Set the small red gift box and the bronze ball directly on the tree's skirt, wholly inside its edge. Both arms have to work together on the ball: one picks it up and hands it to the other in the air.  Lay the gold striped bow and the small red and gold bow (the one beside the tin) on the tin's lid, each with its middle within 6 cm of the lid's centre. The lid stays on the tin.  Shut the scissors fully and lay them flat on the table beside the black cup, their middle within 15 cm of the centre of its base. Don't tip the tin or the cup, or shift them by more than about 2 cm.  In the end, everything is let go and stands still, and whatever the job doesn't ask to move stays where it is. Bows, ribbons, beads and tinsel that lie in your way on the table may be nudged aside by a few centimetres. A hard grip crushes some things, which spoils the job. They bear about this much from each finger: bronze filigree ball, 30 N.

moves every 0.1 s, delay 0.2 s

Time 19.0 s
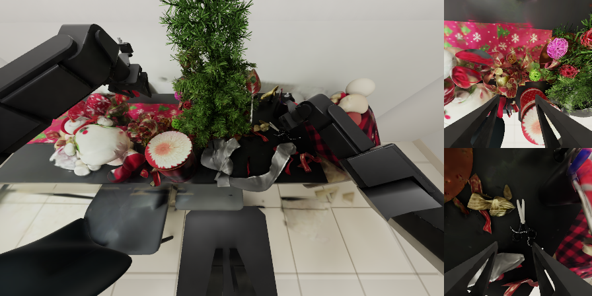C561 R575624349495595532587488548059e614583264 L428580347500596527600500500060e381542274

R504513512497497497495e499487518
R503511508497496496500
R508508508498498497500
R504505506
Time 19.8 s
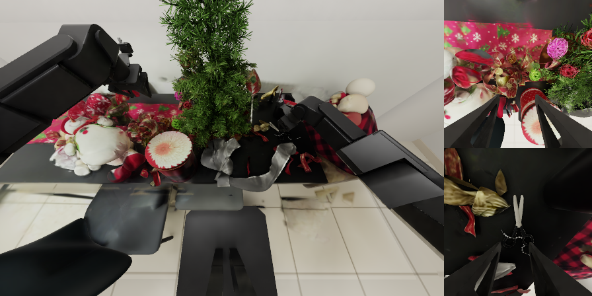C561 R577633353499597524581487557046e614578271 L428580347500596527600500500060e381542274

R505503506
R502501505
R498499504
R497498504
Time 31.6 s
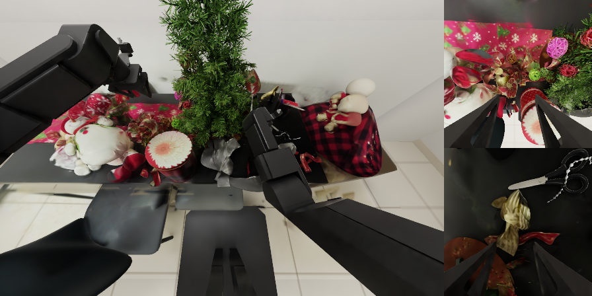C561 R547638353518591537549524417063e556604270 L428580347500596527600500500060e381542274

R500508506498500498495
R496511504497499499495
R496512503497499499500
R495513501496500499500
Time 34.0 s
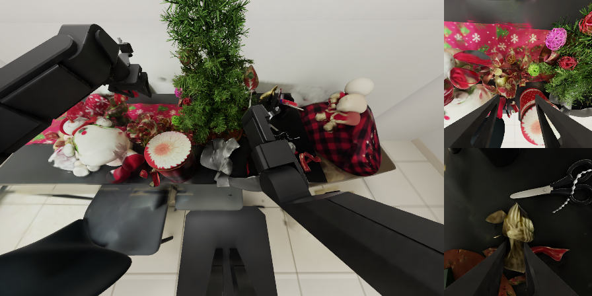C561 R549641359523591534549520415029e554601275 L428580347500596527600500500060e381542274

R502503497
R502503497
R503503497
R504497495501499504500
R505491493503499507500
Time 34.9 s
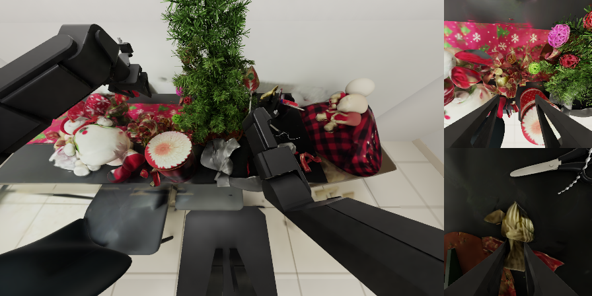C561 R544641352508594534554524419029e558604270 L428580347500596527600500501060e381542274

R531449501512484497500
R527449499511483498500
R522450494510483498500
R518449490510483498500
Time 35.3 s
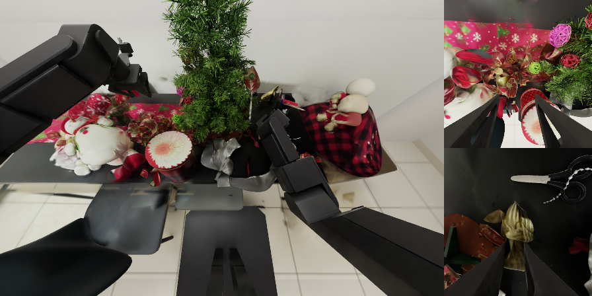C561 R550634346497593537571528435029e575605263 L428580347500596527600500500060e381542274

R510446486510481498500e553479497
R507445483510481499500e555474500
R509443483511481497500
R504443483511481498500
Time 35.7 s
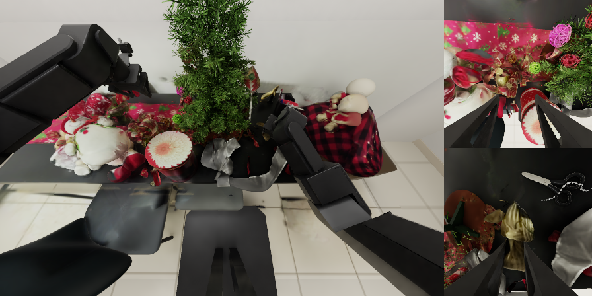C561 R552624336486592537585530457029e591602259 L428580347500596527600500500060e381542274

R496447481511481499500
R495450478510481499500e539468506
R488453476509480499500e537465513
R488449481511480496500
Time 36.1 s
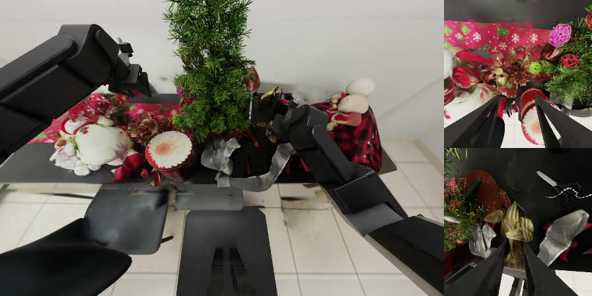C561 R550612328479591536593530479029e603596257 L428580347500596527600500500060e381542274

R478448489512482500500
R476457488511483500500
R480464488509486499500e510471529
R479465490509487499500e505469534
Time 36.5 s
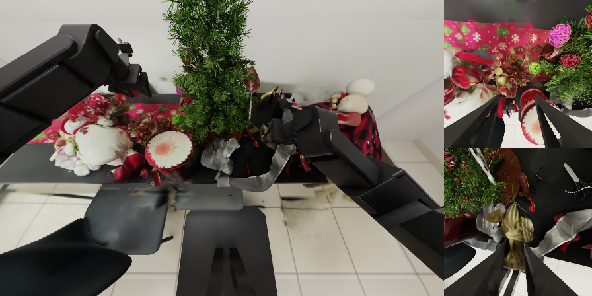C561 R540603315469590530595530507029e611586263 L428580347500596527600500500060e381542274

R477465493510487499500
R472469490509487500500
R480473494508491501500
R477472496508491502500e491476532
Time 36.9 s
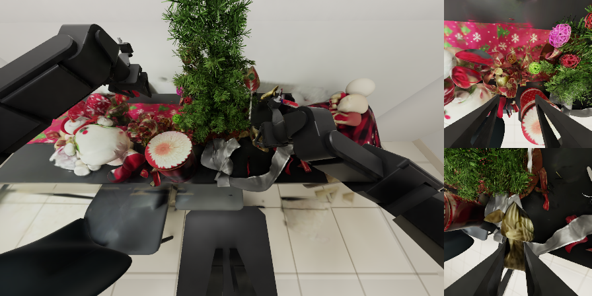C561 R531599308467591526593528523029e610579273 L428580347500596527600500500060e381542274

R475474494508491501500e486475535
R467472491509487501500
R477474495507490502500
R479477496506492502500e485476528
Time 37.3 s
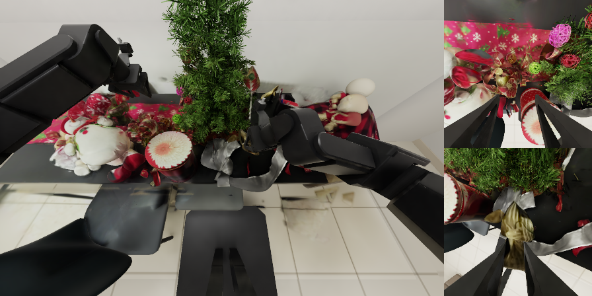C561 R520596304465591523590526534029e604574284 L428580347500596527600500500060e381542274

R475475496507491502500e480471533
R466472492509487502500
R478476495507491502500
R480480500506491502500
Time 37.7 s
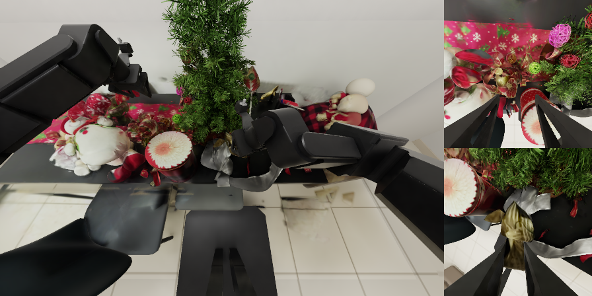C561 R509594300463591520586526544029e594570294 L428580347500596527600500500060e381542274

R474479505506490502500e480475522
R465479504506489502500e472471526
R479477510509493502500
R481483512506494502500
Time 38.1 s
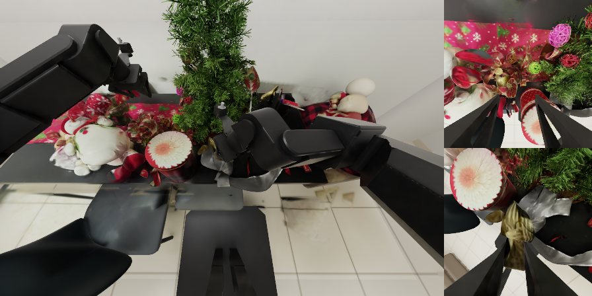C561 R497593295460590514578526556029e584568300 L428580347500596527600500500060e381542274

R476486514504491502500e488481512
R467483519505491503500e483477515
R481478522508496503500
R482482523506496503500
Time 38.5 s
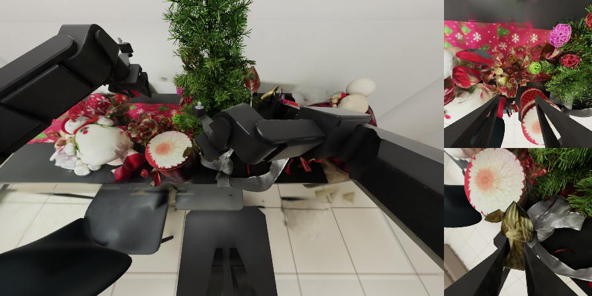C561 R485593296458590509570526566029e575564305 L428580347500596527600500500060e381542274

R477484522504492503500e492478511
R470483528505493503500e485475513
R482480527508496502500
R484486520506498502500
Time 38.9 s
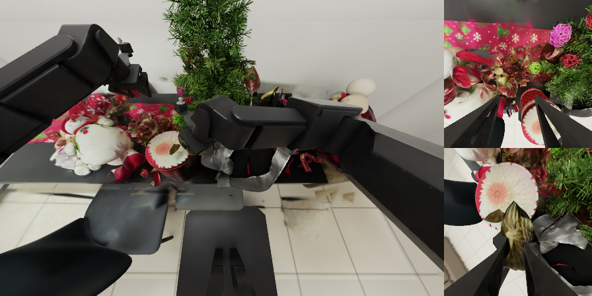C561 R475593301456590505562527574029e568561307 L428580347500596527600500500060e381542274

R483489515504497503500
R480490513504498502500
R485490512504499502500e490485506
R489489511504498502500e494485506
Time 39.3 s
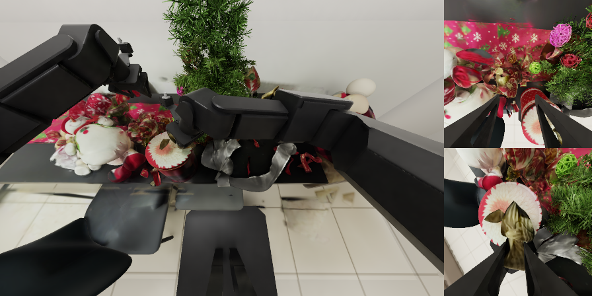C561 R466593306455589505558525577029e562558309 L428580347500596527600500500060e381542274

R497486511505498501500
R497484511505500502500
R496484509505500503500
R494485507505499503500
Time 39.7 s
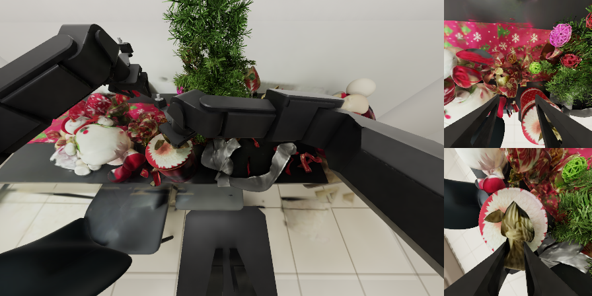C561 R461595307456590503557526578029e557558310 L428580347500596527600500500060e381542274

R495487507505499502500
R496488507504499502500
R495488507504499502500
R498487507504500502500
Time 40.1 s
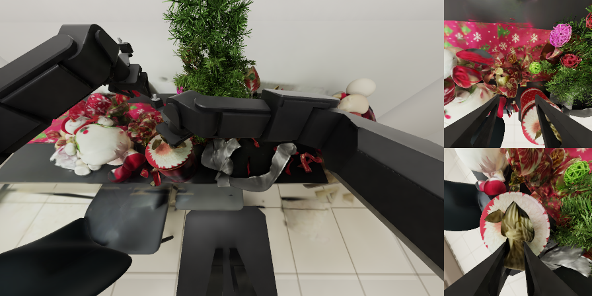C561 R459596307455589503557526578029e555558310 L428580347500596527600500500060e381542274

R500485506504500502500
R502484506505499502500
R502484506505499502500
R502485506504499503500
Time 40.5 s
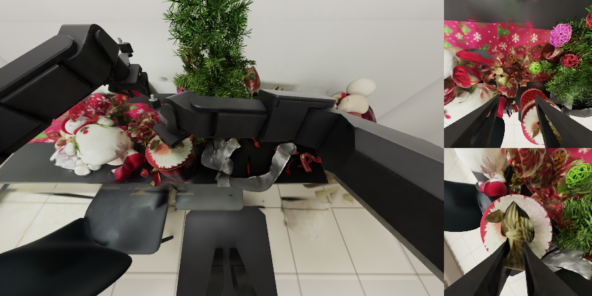C561 R457596307455589503557525578029e553558310 L428580347500596527600500500060e381542274

R502484506504499503500
R503486507504500502500
R501488505503500502500
R502494503
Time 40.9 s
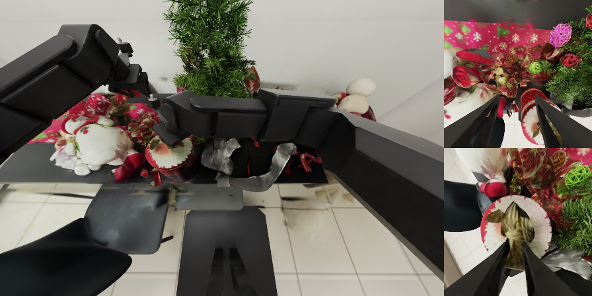C561 R457595307455589505556524579029e554557310 L428580347500596527600500500060e381542274

R503499503
R503500502
R502500502
hold
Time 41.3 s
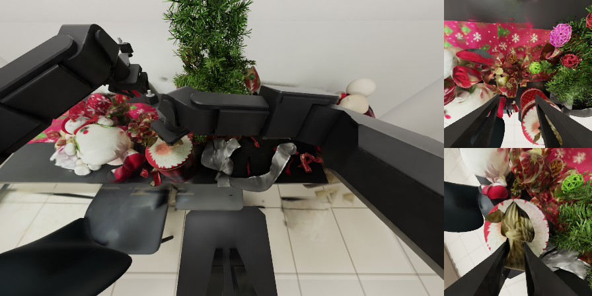C561 R457593308454588506556524580029e554556310 L428580347500596527600500500060e381542274

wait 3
R500505501
R500509502
R500512502
R501513500
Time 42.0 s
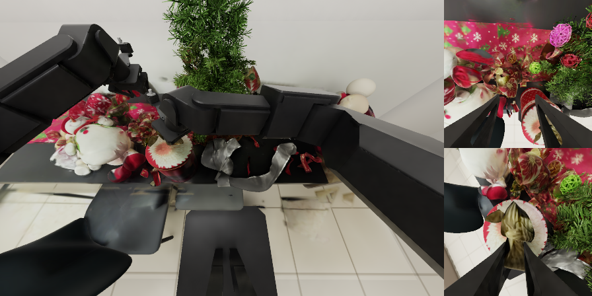C561 R457593309453588507556524580029e554556311 L428580347500596527600500500060e381542274

R501514500
R501517500
R502520499
R502521497499501498500
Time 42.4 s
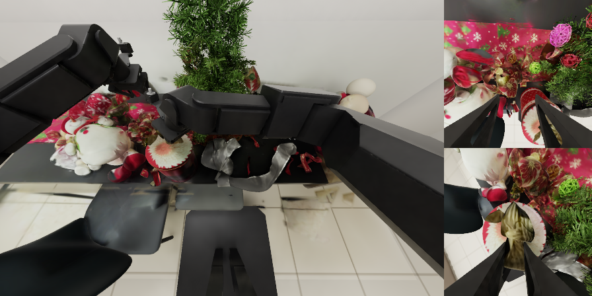C561 R456593310452587508555523580029e555556311 L428580347500596527600500500060e381542274

R502517496498501498533
R502514495498500498533
R501513496498500498522
R501513495497500498500
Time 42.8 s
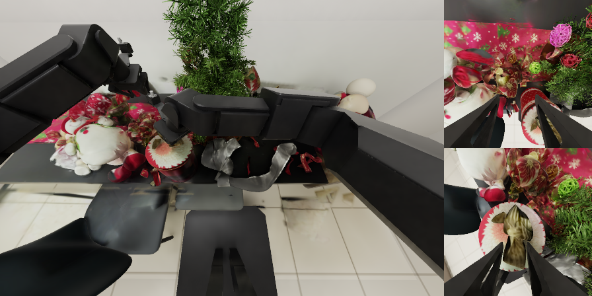C561 R456595310452587509555522580048e555557310 L428580347500596527600500500060e381542274

R501512495497500498500
R501509496
R500506497
R500504499
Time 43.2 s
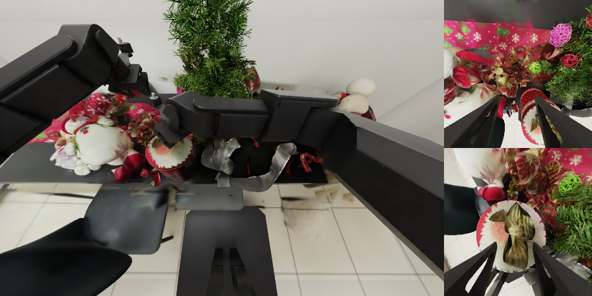C561 R457596310453588509556522580061e555558310 L428580347500596527600500500060e381542274

R500502498
R499501499
hold
hold
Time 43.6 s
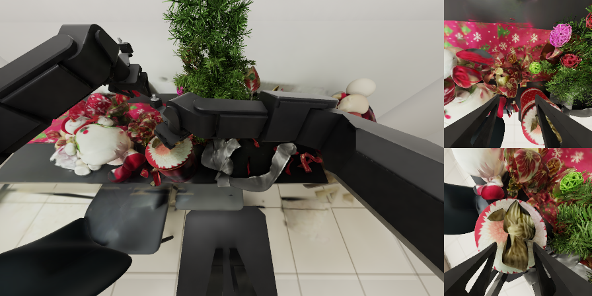C561 R457598310453588508556523580061e555558310 L428580347500596527600500500060e381542274

R502489499
R505478498
R507464498
R510453500503499503500 Le497484501
R512454502504500503500 Le497480501
R521470495503500502500 L493497500501499503500
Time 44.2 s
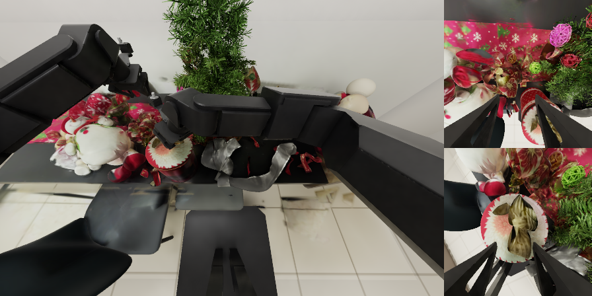C561 R459592307455589505557524579061e556556310 L429581347501596526600499500060e381542274

R528482488503499502500 L498501499
R534489484 L501503499
R534493483503499502500e532492499 L501503499e498481501
R533495481503498503500e533494497 L500503499e498477502
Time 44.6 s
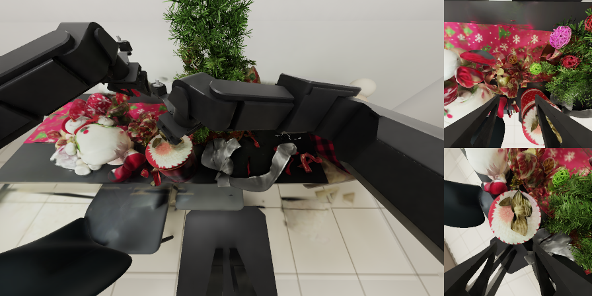C561 R466584305454589507557523579061e561551312 L428579347499596528600501501060e381538275

R536498481503497502500 L495496501
R523496489503498502500
R523499490506497506500 L505511496499499497489
R528501490509496512500 L507519493498497496489e500494501
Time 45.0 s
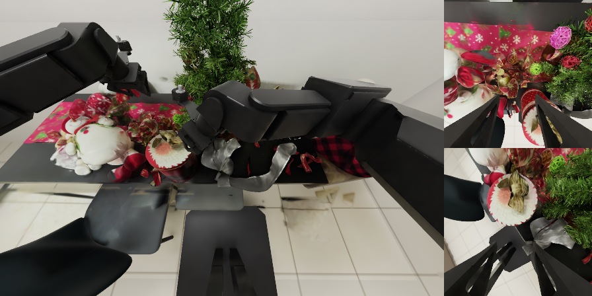C561 R481583298452588508556523579061e576551309 L427579347499596528600501501060e380533275

R530506488504498508500 L505518492498497498494e500492502
R523504493504499508500 L504523488497496499479
R512496496509495513500 L509523489499494495479
R518501496506498509500 L511525487498496494490
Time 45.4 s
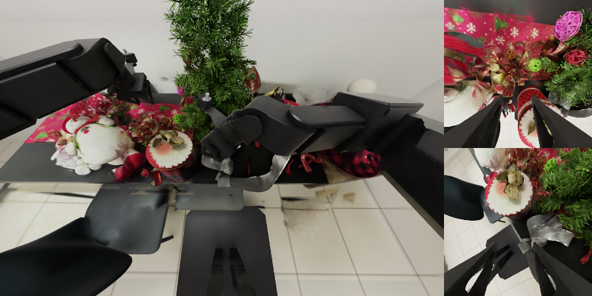C561 R491585296444582513553523582061e590555304 L430586344502597524600497504048e381533276

R520502501506500509500 L510534487496495496494
R514496500509497513500 L508535493497493496494
R518501500506499509500 L510533494496495496500
R520501502506499509500e534506468 L508536496496495497500
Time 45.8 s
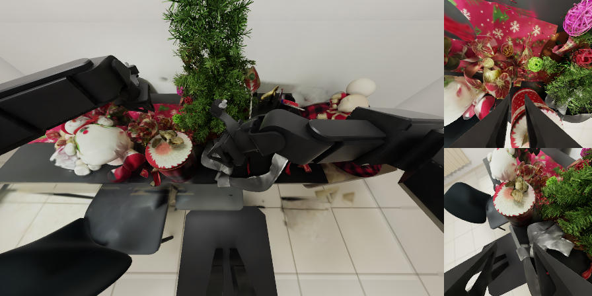C561 R493585295431570517543521588061e602558296 L431593341504597526599492513024e380537274

R517497501509497513500e535504465 L505537501497492498500
R519503505506501509500 L503532499496493499500
R521504507507501508505 L504526498496496499500
R520499505510498514505 L502521501498496498500
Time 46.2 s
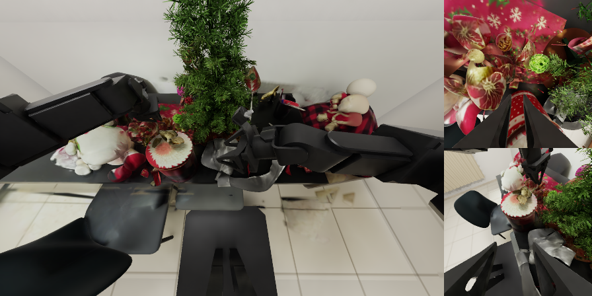C561 R499584292418554518533519592061e615561284 L434605340506597524597488521020e383546275

R528506505509499513500 L501517500498497499500
R529509508510500512500 L501511498
R525507508510500513500 L502504501
R524508507508500510500 L502504501
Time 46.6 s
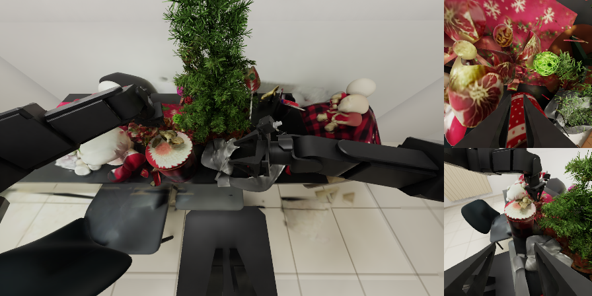C561 R507584291407532519525513596065e627558271 L434612340507597521596488526020e385550276

R519507507506500506500 L502504501
R515504508505500505500 L502504501
R512501506506500506500 L502504499
R513503506505501505500 L500502500
